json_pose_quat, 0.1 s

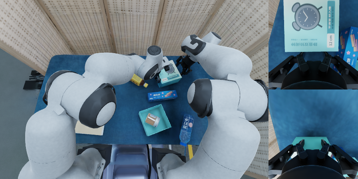R 650 -320 58, -14 31 -94, -92 -39 1, 67. L 580 -145 57, 5 -19 -98, -92 -38 2, 66. Camera 163 -1 857, 36 1 -93, 6 -100 1
{"right": {"position": [0.650, -0.320, 0.058], "rotation": [0.092, -0.820, 0.546, 0.144], "gripper": 0.067}, "left": {"position": [0.580, -0.145, 0.057], "rotation": [0.065, 0.827, -0.553, 0.076], "gripper": 0.066}}

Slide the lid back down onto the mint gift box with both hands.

{"right": {"position": [0.642, -0.293, 0.076], "rotation": [0.103, -0.817, 0.541, 0.168]}, "left": {"position": [0.585, -0.165, 0.082], "rotation": [0.069, 0.824, -0.553, 0.103], "gripper": 0.067}}
